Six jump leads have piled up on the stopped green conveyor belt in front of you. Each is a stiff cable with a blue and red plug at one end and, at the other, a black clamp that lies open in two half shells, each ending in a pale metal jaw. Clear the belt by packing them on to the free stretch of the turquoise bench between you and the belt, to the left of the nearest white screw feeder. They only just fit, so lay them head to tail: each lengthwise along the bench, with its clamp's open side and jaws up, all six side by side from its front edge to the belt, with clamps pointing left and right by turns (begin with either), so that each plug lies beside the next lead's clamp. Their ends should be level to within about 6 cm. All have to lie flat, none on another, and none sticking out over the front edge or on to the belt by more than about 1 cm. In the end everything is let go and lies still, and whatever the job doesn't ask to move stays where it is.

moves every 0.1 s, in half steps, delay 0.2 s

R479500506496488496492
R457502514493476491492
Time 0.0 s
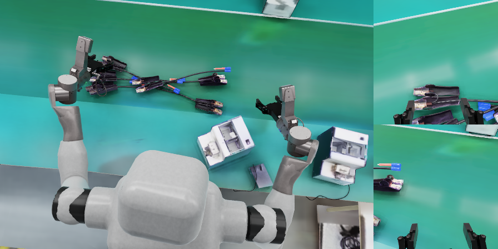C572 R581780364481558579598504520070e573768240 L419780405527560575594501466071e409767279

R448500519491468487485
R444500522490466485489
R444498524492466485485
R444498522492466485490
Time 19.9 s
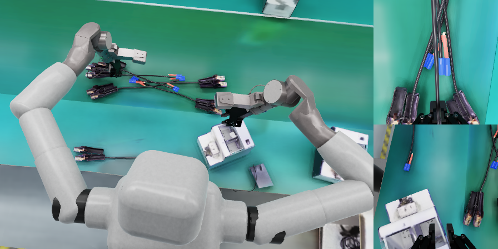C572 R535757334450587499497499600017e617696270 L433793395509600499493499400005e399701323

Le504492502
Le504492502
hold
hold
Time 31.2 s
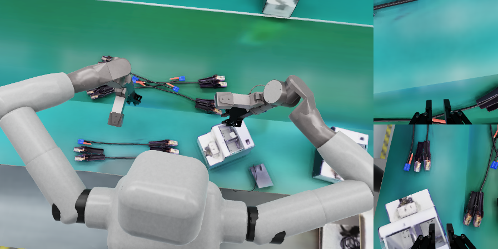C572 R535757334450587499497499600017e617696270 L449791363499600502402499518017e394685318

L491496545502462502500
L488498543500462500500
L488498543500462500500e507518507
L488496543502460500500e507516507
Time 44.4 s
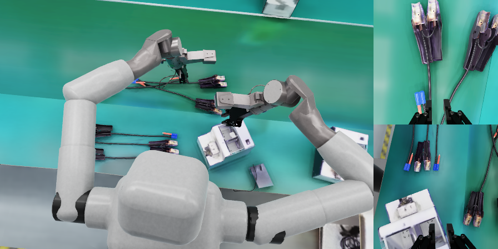C572 R535757334450587499497499600017e617696270 L504790389524597502506500400017e432701331

L515500509
L513500509
L515500507500498498500
L509500505e508516499
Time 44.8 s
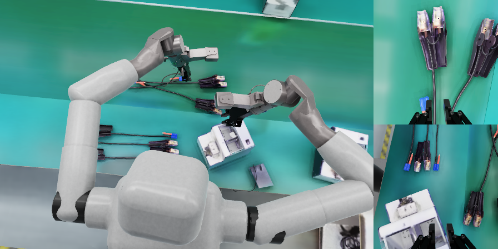C572 R535757334450587499497499600017e617696270 L506790391526596502506500400017e435703331

L504502502
L506500497
hold
hold
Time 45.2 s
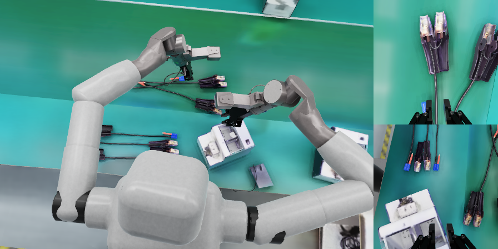C572 R535757334450587499497499600017e617696270 L508790392527596502507501400017e437704331

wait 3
L500524500
L498546500
L498562498
L498566498
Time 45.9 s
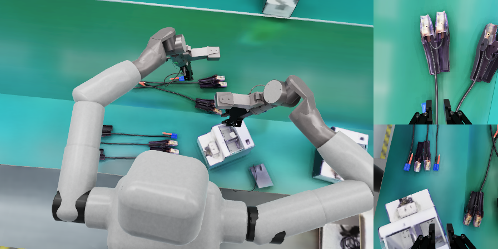C572 R535757334450587499497499600017e617696270 L508792392527596502507500400017e438706331

L498554498
L498542498
L500526502
L500518502
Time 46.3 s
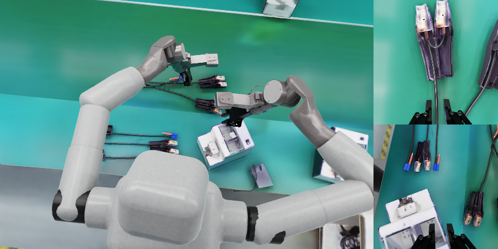C572 R535757334450587499497499600017e617696270 L508803392527596502507500400017e440712330

L500508500500500500483
L498504500500500500482
L498502500500500500491
L500502500500500500495
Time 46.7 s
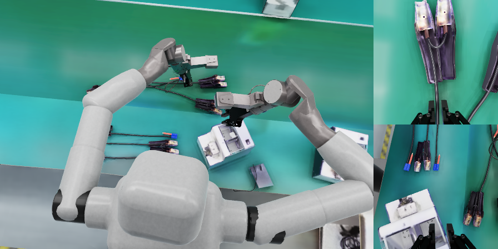C572 R535757334450587499497499600017e617696270 L508806392527596502507500400008e442714330

L500502500500500500495
L498502500500500500495
L498492500
L500482500
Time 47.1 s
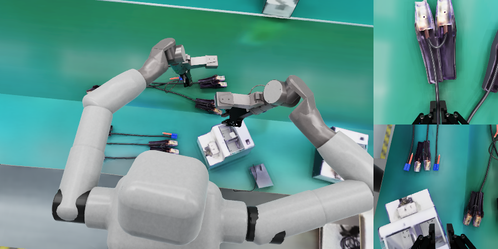C572 R535757334450587499497499600017e617696270 L508806392527596502507500400006e442714330

L500456502
L502436502e477478506
L502416504e473468507
L508406501
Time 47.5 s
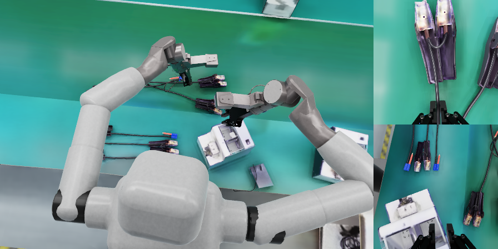C572 R535757334450587499497499600017e617696270 L507802391526597502507500400006e440711330

L506436503
L504474504
hold
hold
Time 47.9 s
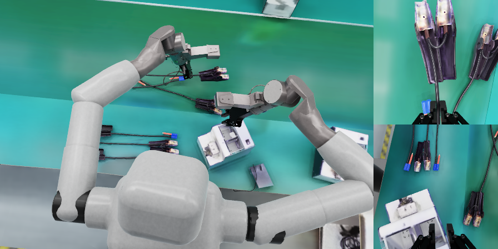C572 R535757334450587499497499600017e617696270 L508789392527596502507500400006e436706331

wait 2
L484500486
L469500471500502498495
L458502462
L458502458502504498495
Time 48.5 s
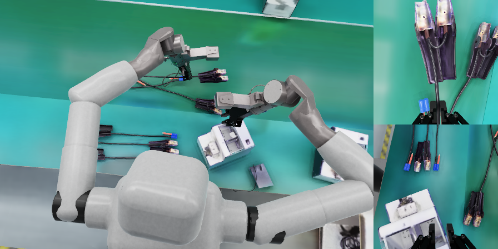C572 R535757334450587499497499600017e617696270 L506789390527596502507500400006e432706331

L457502456
L457502454500502496495
L457502454
L455506454500504498495
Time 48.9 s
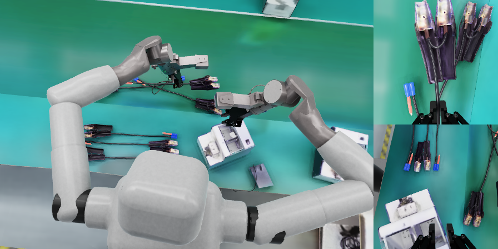C572 R535757334450587499497499600017e617696270 L497790382528596502506500400006e417705330

L457506454
L457506456500502498495
L455506456500502498495
L455506454
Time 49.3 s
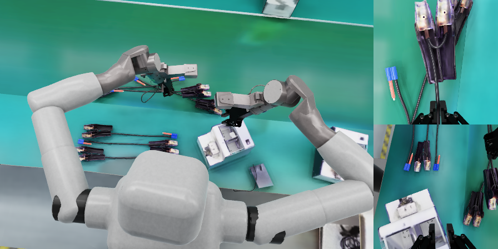C572 R535757334450587499497499600017e617696270 L488790373530595502504500400006e404706325

L455506454500502498495e442512466
L453508455500504498495e444512463
L457508454
L457508456500502496495
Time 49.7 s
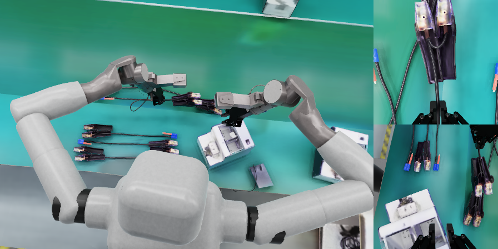C572 R535757334450587499497499600017e617696270 L479791365531595501503501400006e393707319

L457512456
L453516457500502498495
L457520454
L457524456500502498495
